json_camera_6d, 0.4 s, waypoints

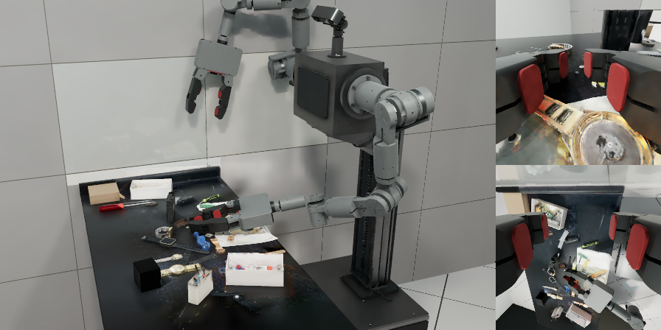R -178 -218 2203, -25 94 22, 90 14 42, 106. L -198 210 1907, -98 21 1, -5 -30 95, 38. Camera 870, 0 -94 -34
{"right": {"position": [-0.178, -0.218, 2.203], "rotation": [-0.366, -0.304, 0.880, 0.895, 0.144, 0.422], "gripper": 0.106}, "left": {"position": [-0.198, 0.210, 1.907], "rotation": [-0.199, -0.931, -0.304, -0.051, -0.300, 0.952], "gripper": 0.038}}

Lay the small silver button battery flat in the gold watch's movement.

{"right": {"position": [-0.180, -0.220, 2.203], "rotation": [-0.366, -0.304, 0.880, 0.895, 0.145, 0.422], "gripper": 0.106}, "left": {"position": [-0.199, 0.215, 1.910], "rotation": [-0.197, -0.931, -0.308, -0.050, -0.304, 0.951], "gripper": 0.031}}
